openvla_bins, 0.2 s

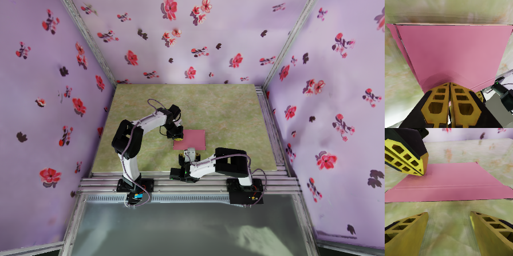R -17 160 970, 0 -51 86, 100 1 1, 70. L -72 67 990, 39 59 71, 92 -19 -35, 0. Camera 951, 1 -50 -87

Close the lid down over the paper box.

128 129 127 128 128 128 193 128 130 131 127 128 128 0
